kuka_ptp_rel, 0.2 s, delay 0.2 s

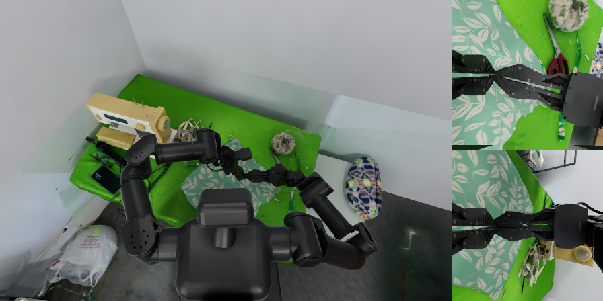R joints 12 -51 9 -117 -23 9 51, 378 -113 78, 23 86 -46, 97 -22 9, 4. L joints -91 23 -98 -102 70 59 -16, 381 -83 73, 0 -38 -93, -100 -1 0, 4. Camera -150 -22 1275, 49 1 -87, -2 -100 -2

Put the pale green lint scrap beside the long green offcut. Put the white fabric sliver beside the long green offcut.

R: PTP_REL {A1 -0.02, A2 0.03, A3 -0.01, A4 0.02, A5 0.01, A6 0.00, A7 -0.07}
R: GRIP(0.0)
L: PTP_REL {A1 -0.11, A2 -0.03, A3 -0.03, A4 0.04, A5 0.01, A6 0.07, A7 -0.17}
L: GRIP(25.8)
